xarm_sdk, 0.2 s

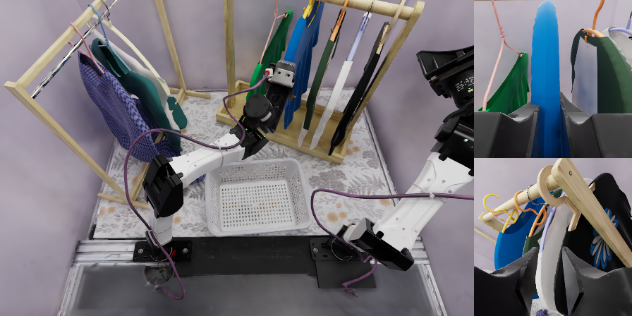R 285 -377 564, 100 1 8, 6 -76 -65, 29. L 398 -108 448, 84 -36 40, -40 -92 1, 14. Camera -191 30 943, 52 2 -86, 0 -100 -2
right.set_servo_cartesian([285.1, -377.0, 563.8, -83.1, -49.3, -94.9])
right.set_gripper_position(270)
left.set_servo_cartesian([398.4, -107.7, 448.5, 0.8, -66.6, 156.0])
left.set_gripper_position(128)

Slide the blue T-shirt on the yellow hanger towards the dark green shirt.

right.set_servo_cartesian([285.0, -377.1, 563.7, -83.2, -49.4, -94.9])
right.set_gripper_position(275)
left.set_servo_cartesian([404.0, -130.7, 421.7, -3.7, -69.4, 160.2])
left.set_gripper_position(0)
